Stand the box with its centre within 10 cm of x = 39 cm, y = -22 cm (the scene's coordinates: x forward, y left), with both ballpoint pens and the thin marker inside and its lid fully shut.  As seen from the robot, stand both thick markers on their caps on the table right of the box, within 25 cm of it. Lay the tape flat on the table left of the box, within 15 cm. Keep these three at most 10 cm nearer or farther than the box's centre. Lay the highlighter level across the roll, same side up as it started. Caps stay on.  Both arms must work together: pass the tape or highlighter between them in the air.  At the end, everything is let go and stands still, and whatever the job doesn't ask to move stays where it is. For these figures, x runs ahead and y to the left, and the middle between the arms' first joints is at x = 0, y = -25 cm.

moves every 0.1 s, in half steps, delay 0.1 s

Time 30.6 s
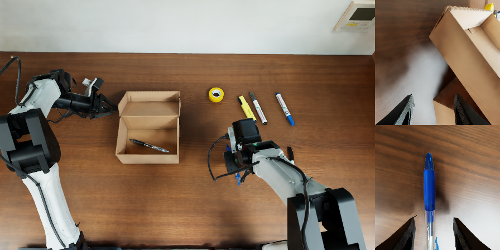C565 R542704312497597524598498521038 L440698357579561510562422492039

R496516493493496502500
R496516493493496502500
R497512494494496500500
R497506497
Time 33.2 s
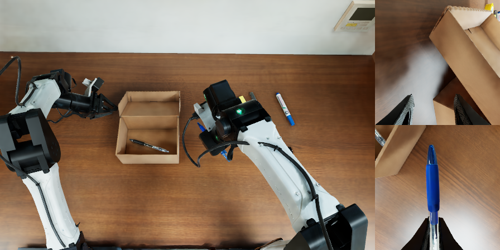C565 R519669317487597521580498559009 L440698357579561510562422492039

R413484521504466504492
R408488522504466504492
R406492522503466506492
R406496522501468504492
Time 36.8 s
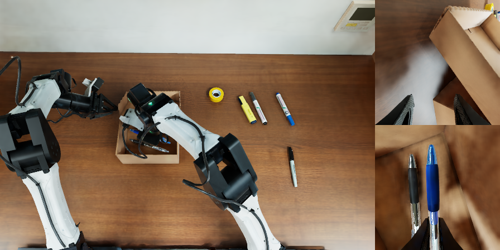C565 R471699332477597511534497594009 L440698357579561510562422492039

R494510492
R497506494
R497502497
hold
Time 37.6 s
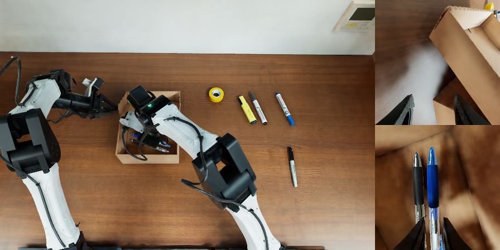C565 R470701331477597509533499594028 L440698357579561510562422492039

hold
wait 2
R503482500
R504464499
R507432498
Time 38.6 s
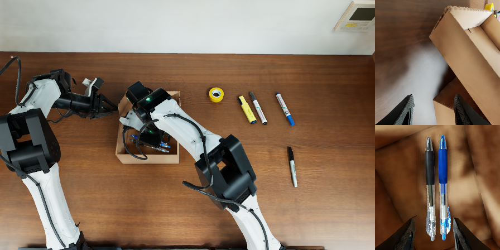C565 R474693327483598502533504594038 L440698357579561510562422492039

R526376517517516514500
R562392502511528508500
R589408489509534506500
R603428494510538504500
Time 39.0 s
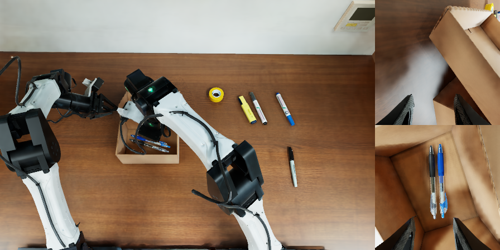C565 R476679327480598505537502593038 L440698357579561510562422492039

R605452496509538503500
R576466499507528501500
R574468499507528501500
R581468498507528501500
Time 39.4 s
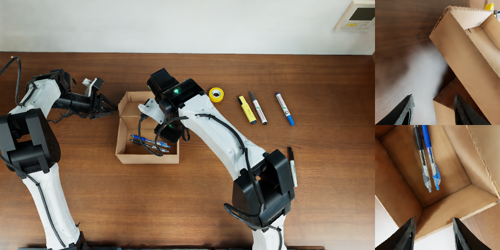C565 R489676325481598508550502586038 L440698357579561510562422492039

R598466495508532500500
R576462502511526503500
R574468499511526503500
R581478495510528501500
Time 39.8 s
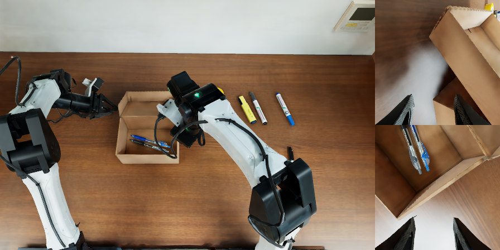C565 R501676323482598510560502580038 L440698357579561510562422492039

R596484490507532498500
R575478498508526500500
R572480498508526500500
R579484493508528500500
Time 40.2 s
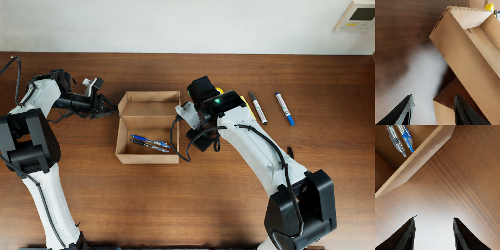C565 R512677321484598512569503572038 L440698357579561510562422492039

R596490490508532500500
R573484496510526498500
R572484495510524498500
R578490492510526498500
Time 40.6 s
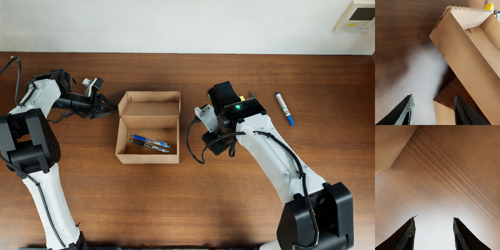C565 R523679319486598514577502564038 L440698357579561510562422492039

R595494489507530498500
R573486493507524498500
R571488493508524497500
R576492491510524498500
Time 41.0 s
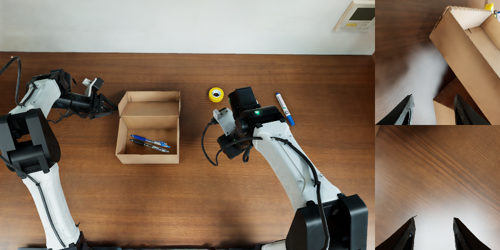C565 R534681317488598515584503554038 L440698357579561510562422492039

R593496487508528497500
R572490492508520497500
R568490491508520497500
R575492489508520497500
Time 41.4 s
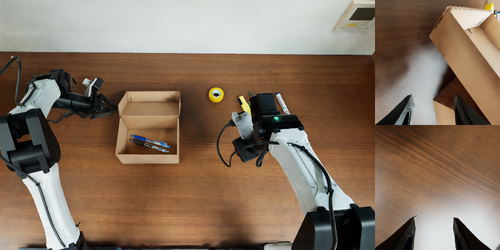C565 R546684315490598516591502542038 L440698357579561510562422492039

R592496486507526496500
R569492489508518497500
R568492488508516497500
R575494486508518497500
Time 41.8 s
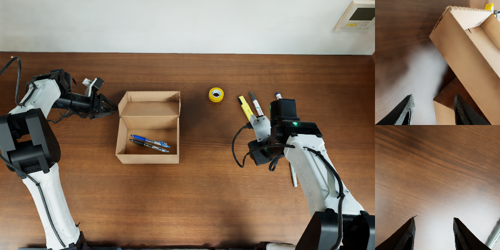C565 R557686313492598517595502531038 L440698357579561510562422492039

R587496485507524496500
R565494488506516497500
R565494488507516496500
R572498486507518496500
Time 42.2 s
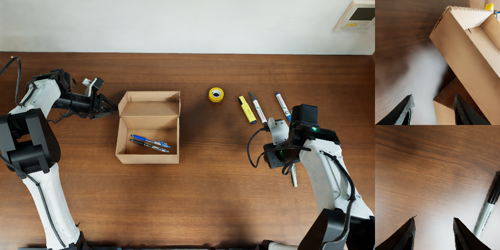C565 R568688311495598518598501520038 L440698357579561510562422492039

R579500482506522497500
R562498485503516497500
R554500488503514497500
R547502490501512499500
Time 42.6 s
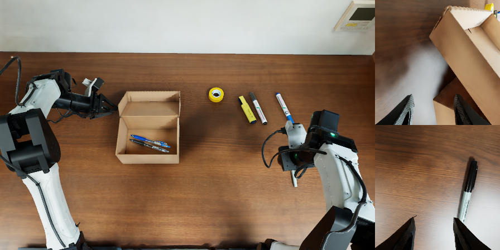C565 R579689309498598520600500509038 L440698357579561510562422492039

R545504491501512499500
R537502491501510499500
R531500494503508497500
R528498494503506497500
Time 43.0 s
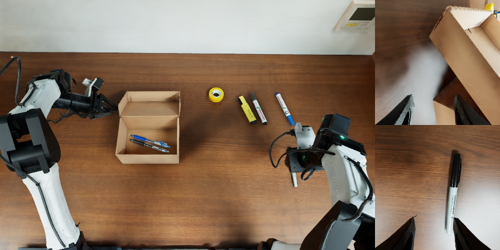C565 R585690307499598520600500503038 L440698357579561510562422492039

R527500493501506499500
R527500493501506499500
R525500494501506499500
R524498495501506499500
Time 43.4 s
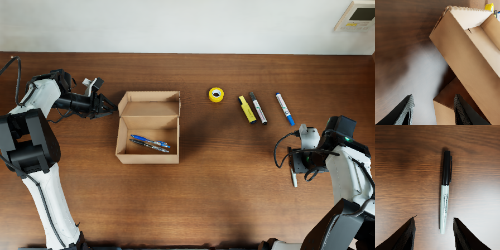C565 R588691307500598520600500501038 L440698357579561510562422492039

R518496496
R516494498
R513492501
R513492501
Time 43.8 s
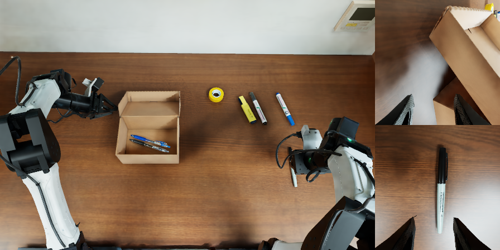C565 R589692306500598519600500500038 L440698357579561510562422492039

R513490501
R513490501
R510490501
R507490504
R504490504
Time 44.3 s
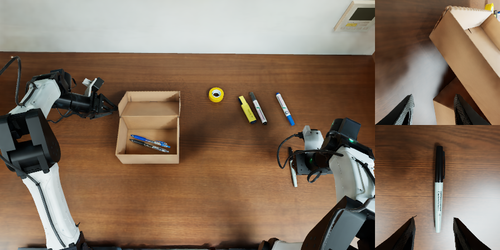C565 R590692306500598519600500499038 L440698357579561510562422492039

R504490504
R504490504
R503490506
R503490506
R503492506
R501494504
R501496501
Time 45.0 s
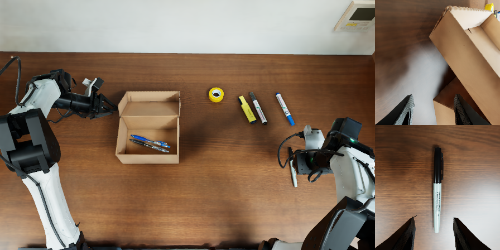C565 R590691306501598520600500499038 L440698357579561510562422492039

hold
hold
hold
hold
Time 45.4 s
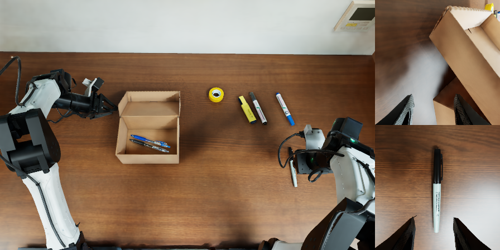C565 R590691306501598520600499499038 L440698357579561510562422492039

R501524504
R502542510
R497554503
R486572486487498507500
R481578479485498510500
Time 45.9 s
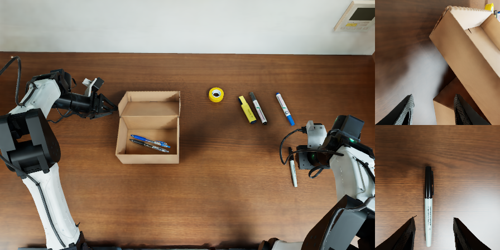C565 R593691311505596527600495498038 L440698357579561510562422492039

R483572478486498509500
R483564478486500509500
R480560478486498509500
R480558478486498509500
